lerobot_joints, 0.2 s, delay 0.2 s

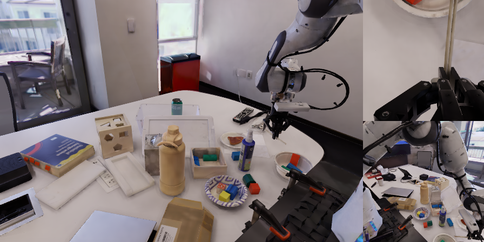R joints -35 52 -10 -100 12 141 -14, 416 -420 85, -14 12 -98, 64 77 0, 9. Camera 35 516 639, 65 -60 -47, -67 -75 2
{"j1.pos": -35.2, "j2.pos": 51.9, "j3.pos": -10.2, "j4.pos": -100.4, "j5.pos": 12.0, "j6.pos": 141.5, "j7.pos": -14.0, "grip.pos": 10}

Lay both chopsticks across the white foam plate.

{"j1.pos": -33.7, "j2.pos": 43.0, "j3.pos": -10.3, "j4.pos": -111.6, "j5.pos": 12.2, "j6.pos": 148.1, "j7.pos": -14.6, "grip.pos": 7}
